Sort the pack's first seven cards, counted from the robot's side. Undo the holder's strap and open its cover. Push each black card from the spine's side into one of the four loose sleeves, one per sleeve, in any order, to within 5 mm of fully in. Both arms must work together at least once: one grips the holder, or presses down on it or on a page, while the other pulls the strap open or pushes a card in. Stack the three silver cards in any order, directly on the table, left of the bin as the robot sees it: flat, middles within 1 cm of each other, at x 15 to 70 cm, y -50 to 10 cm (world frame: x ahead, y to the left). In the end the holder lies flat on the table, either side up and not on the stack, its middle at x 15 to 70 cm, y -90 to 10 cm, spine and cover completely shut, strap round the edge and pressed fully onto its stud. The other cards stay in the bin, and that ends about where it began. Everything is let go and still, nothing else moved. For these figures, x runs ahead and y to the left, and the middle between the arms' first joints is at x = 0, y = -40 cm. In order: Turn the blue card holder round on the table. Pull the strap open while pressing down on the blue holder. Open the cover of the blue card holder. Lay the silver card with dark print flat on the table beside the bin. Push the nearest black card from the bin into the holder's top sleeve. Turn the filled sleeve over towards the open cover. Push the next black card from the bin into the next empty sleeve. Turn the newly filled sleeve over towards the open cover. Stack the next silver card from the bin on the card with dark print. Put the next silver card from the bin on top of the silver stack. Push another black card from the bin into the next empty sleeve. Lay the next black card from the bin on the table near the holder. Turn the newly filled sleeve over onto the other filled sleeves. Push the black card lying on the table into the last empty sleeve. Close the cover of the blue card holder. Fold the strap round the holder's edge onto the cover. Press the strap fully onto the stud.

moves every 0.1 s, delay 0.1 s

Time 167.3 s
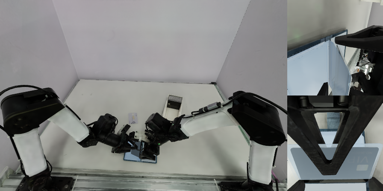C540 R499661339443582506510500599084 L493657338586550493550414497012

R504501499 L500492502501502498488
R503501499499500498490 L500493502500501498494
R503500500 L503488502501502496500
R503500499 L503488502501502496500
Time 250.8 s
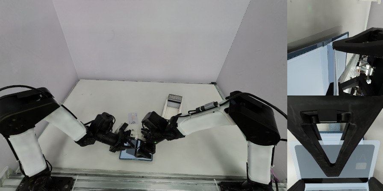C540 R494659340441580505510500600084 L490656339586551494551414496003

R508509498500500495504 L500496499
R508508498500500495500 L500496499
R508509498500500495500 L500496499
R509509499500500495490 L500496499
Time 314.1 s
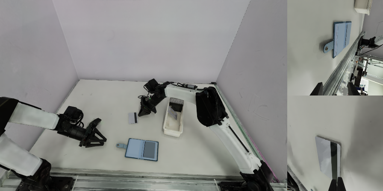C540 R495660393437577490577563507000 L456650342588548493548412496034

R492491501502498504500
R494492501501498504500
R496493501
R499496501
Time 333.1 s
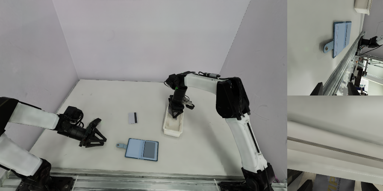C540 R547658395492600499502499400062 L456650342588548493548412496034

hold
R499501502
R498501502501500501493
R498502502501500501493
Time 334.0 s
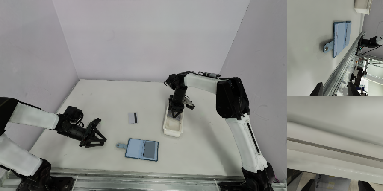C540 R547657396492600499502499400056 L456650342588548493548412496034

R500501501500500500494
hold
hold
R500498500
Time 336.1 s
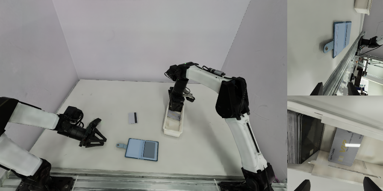C540 R546646397488599502502502400069 L456650342588548493548412496034

R507494493505501520500
R501488503510501524500
R495484508513500525500
R492486508518479518500
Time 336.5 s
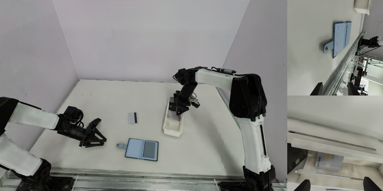C540 R550646393471596504500504400069 L456650342588548493548412496034

R491489506522460510500
R492490506527444503500
R495493502529436499500
R498494499530432497500
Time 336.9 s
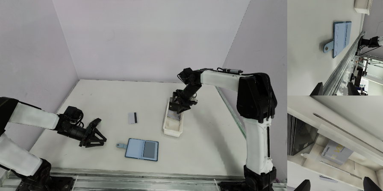C540 R549645396465593509536522409069 L456650342588548493548412496034

R499495498530430495500
R499493498531429495500
R500493499531428495500
R500493499531428495500
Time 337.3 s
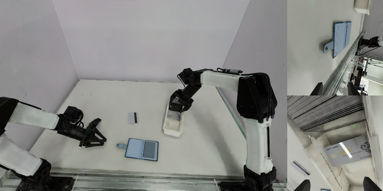C540 R548646396464593508583536456069 L456650342588548493548412496034

R500493499532428495500
R500493499532428495500
R500493499532428495500
R500493499532428495500
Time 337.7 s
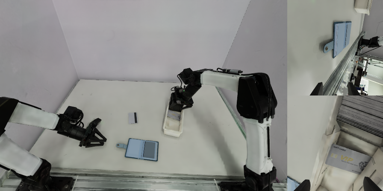C540 R548646396464593508591533526069 L456650342588548493548412496034

R500493498531428495500
R500493499532428494500
R500493499532428495500
R500493499524447497500
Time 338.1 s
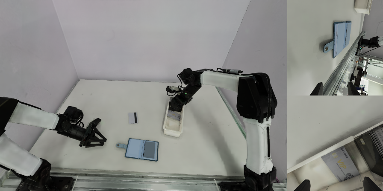C540 R548646396464593509555514582069 L456650342588548493548412496034

R500493499516465499500
R500493499509482501500
R500493499506490502500
R500493499504495502500
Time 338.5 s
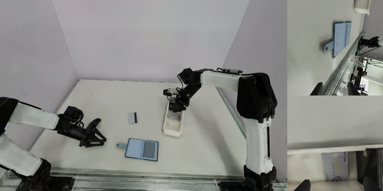C540 R548645396464593509530503595069 L456650342588548493548412496034

R500493499503497503500
R500493499502499503500
R500494499
R499495500
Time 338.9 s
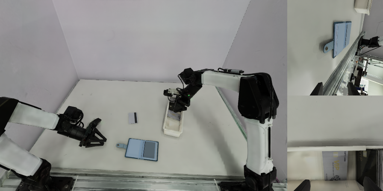C540 R548644396462592510528501596069 L456650342588548493548412496034

R498499500
R499501499
R499503499
R500503499
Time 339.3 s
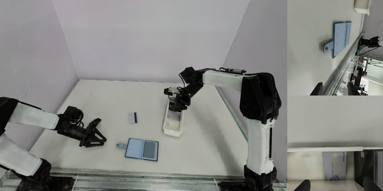C540 R548643396461592511527501596069 L456650342588548493548412496034

R500502499
R500502499
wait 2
R498516500
R496527501
R496529501
R494530503500499500500
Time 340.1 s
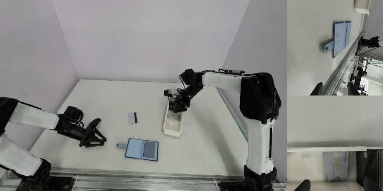C540 R548647396461591511528501596069 L456650342588548493548412496034

R494531505
R494534503
R495533501
R495528500499499500500
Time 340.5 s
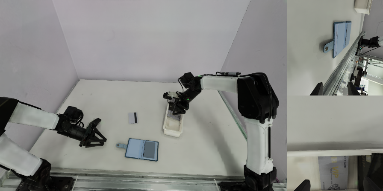C540 R548653397461591511528500596069 L456650342588548493548412496034

R495524501
R494522500
R494522500
R495523499
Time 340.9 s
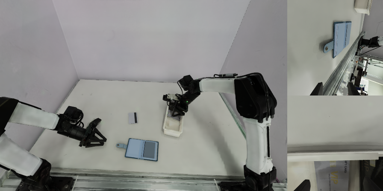C540 R547656397460591513528499596069 L456650342588548493548412496034

R495524498
R495521497
R495518496
R496515496
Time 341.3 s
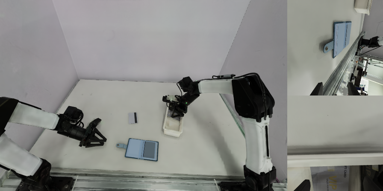C540 R547658398460591513528499596069 L456650342588548493548412496034

R496514496497499500500
R496514495497499499500
R496514495497499499500
R497513495497499499500
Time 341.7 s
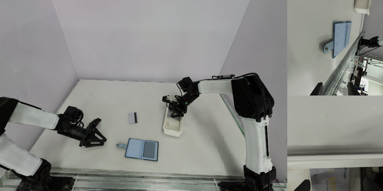C540 R547659398460591513528499596069 L456650342588548493548412496034

R497509496
R498503498
hold
hold
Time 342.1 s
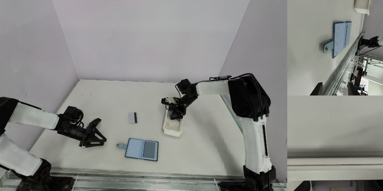C540 R546662397460591511527501596069 L456650342588548493548412496034

hold
R500499500500501500487
R500500500500501500487
R500500500500500500491
hold
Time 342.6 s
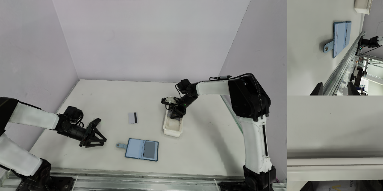C540 R546662397460591511528501596057 L456650342588548493548412496034

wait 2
R501500500500500500492
R501500500500500500492
R501500500500500500495
hold
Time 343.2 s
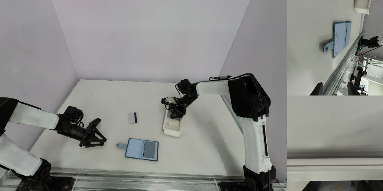C540 R546662397460591510527501596053 L456650342588548493548412496034

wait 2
R501500500500500500493
R501500500500500500493
R501500500500500500494
R501500500500500500504
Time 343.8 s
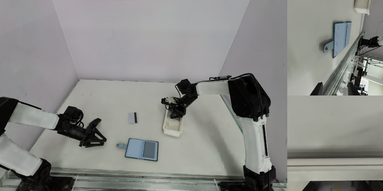C540 R546662397460591510527501596052 L456650342588548493548412496034

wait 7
R500497500501500504500
R500494500503500509500
R500490499504500514500
R499487499504500517500
R498481500503499513500
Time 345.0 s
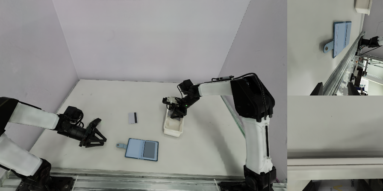C540 R546660396452586514528500596052 L456650342588548493548412496034

R497476500501499508500
R497462500500499505500
R497447500500499504500
R497432502501500503500
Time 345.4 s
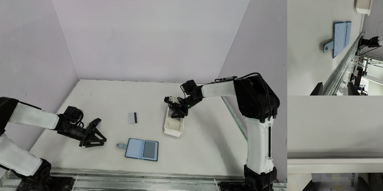C540 R546656395448584511527503596052 L456650342588548493548412496034

R498422506503501503500
R498434507504501503500
R499452504503501503500
R500471501
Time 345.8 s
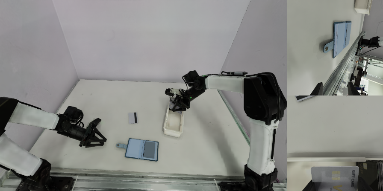C540 R545643396447584514527501596052 L456650342588548493548412496034

R500480501
R499480504502501502500
R498479506503501503500
R498479507504501503500
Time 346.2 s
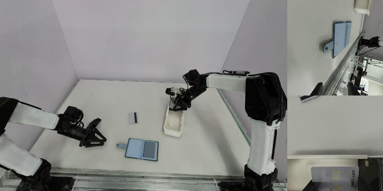C540 R546643395448584511527504596052 L456650342588548493548412496034

R498482507504501503500
R499487505503501502500
R500493503
hold
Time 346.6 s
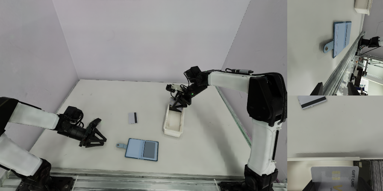C540 R545637397445582515527501596052 L456650342588548493548412496034

R500503500
R500503500
R500503500
R500503500
R500503500
R500503500
R500503500
R500502500
R500502500
R500502500
R500502500
R500502500
R500502500
R500502500
R487502499500507500500
R473502499501514501500
R462502499502522501500
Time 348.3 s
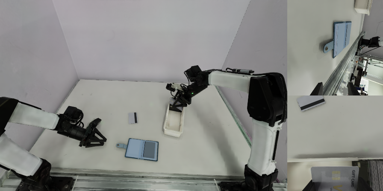C540 R544637398446582517532502595052 L456650342588548493548412496034

R454502496503525501500
R454496500505528502500
R458492507507530503500
R461493509507532503500
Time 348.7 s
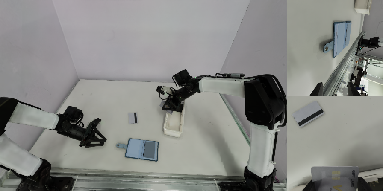C540 R529640394450582527549502587052 L456650342588548493548412496034

R461497509506533503500
R461504508506533502500
R460510509505533502500
R459517511505533502500
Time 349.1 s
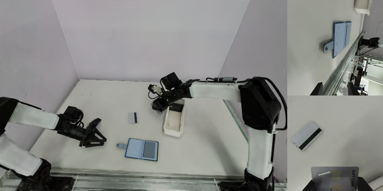C540 R516640392457580541570500572052 L456650342588548493548412496034

R459518512506533502500
R473511512506526502500
R474511511507526502500
R474512511507527502500
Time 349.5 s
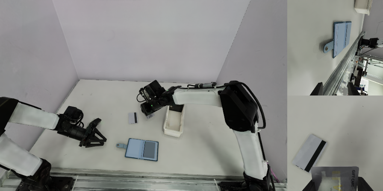C540 R505646392467580550584500555052 L456650342588548493548412496034

R477509511507522501500
R473512504505522500500
R477513499504522498500
R481508502504521498500
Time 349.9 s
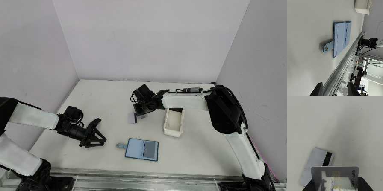C540 R493648395475576560593502536052 L456650342588548493548412496034

R484508501504520498500
R491510498503518496500
R494509500503517496500
R496509499503515495500
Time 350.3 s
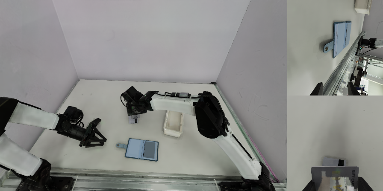C540 R487649396481575563597504524052 L456650342588548493548412496034

R498510497502513494500
R500509497502511494500
R504512496502508494500
R508515496502505493500
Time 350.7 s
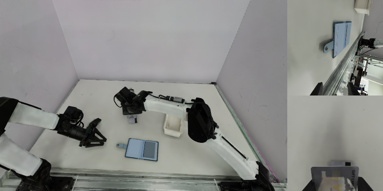C540 R484649396487575565599505515052 L456650342588548493548412496034

R508517496503504493500
R507517497503503494500
R507516497503503494500
R505515497503502494500
